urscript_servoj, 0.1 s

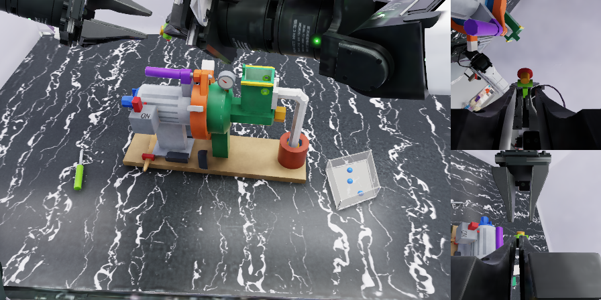R joints 51 82 57 19 -18 -44, 273 82 286, 35 93 -11, 70 -19 69, 6. L joints -2 89 76 -50 59 -72, 309 136 265, 21 -86 -46, 71 -19 68, 26. Camera -104 -8 483, 67 5 -74, 6 -100 -2
servoj([0.8940, 1.4285, 0.9934, 0.3256, -0.3106, -0.7740]) # right
rq_move(237) # right
servoj([-0.0279, 1.5535, 1.3350, -0.8796, 1.0223, -1.2492]) # left
rq_move(183) # left

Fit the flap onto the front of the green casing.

servoj([0.8913, 1.4260, 0.9906, 0.3265, -0.3208, -0.7696]) # right
rq_move(255) # right
servoj([0.0486, 1.5687, 1.4413, -1.0993, 1.0765, -1.1030]) # left
